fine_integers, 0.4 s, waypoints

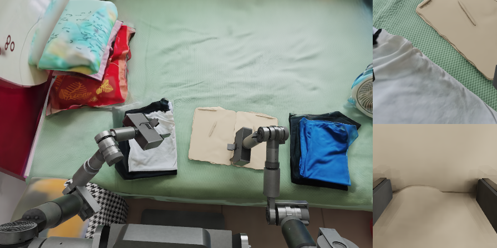R 465 -228 10, 8 22 -97, 99 -10 6, 59. L 500 98 180, 47 -53 -70, -75 -66 0, 80. Camera 42 -40 1194, 43 3 -90, 6 -100 -1
46507,-22826,972,-22317,-20246,-3208,5910,49993,9797,18016,24032,-10857,10029,8000

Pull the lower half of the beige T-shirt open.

46765,-23117,2515,-22314,-20375,-3446,5994,50011,9806,18015,24033,-10864,10031,8000
